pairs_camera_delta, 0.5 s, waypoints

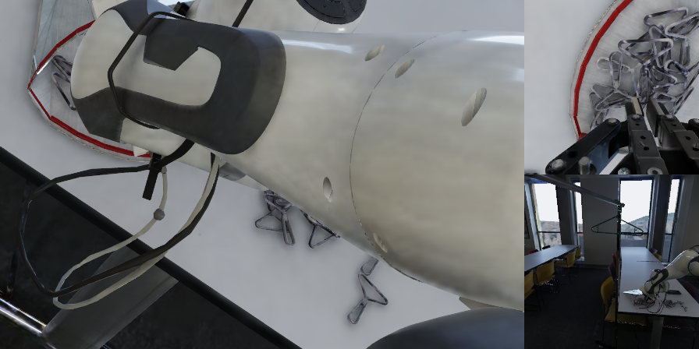R -112 -91 831, -46 13 88, -27 -96 0, 12. Camera 696, 47 -44 -76

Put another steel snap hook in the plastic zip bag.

position x=-2 y=-6 z=+15 rotation rx=+0.4 ry=+0.0 rz=+1.8 grip=+13
